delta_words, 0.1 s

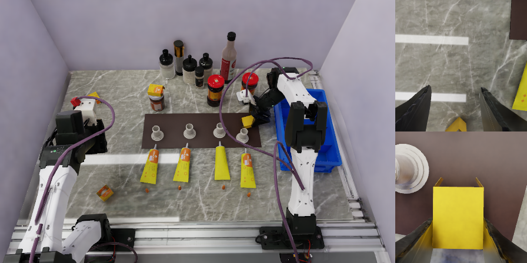R 213 918 627, -64 76 -13, -19 0 98, 42. L -321 769 443, -3 69 73, 100 -1 5, 48. Camera 957, 0 85 53, 100 0 0

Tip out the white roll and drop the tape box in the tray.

R right 0 tipaway 0 close 42 L right 0 tipaway 0 close 1
